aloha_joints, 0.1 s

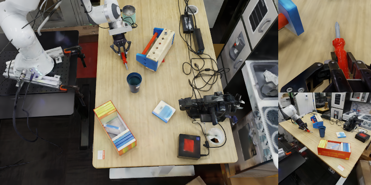R joints 31 43 -3 -121 -61 126 -20, 467 87 25, 17 -74 -65, -98 -21 -1, 24. Camera 508 -780 1244, 3 45 -89, 100 -6 0
[0.545, 0.751, -0.044, -2.104, -1.063, 2.203, -0.352, 0.27]

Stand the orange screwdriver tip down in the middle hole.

[0.483, 0.568, -0.039, -2.226, -1.016, 2.299, -0.334, 0.00]
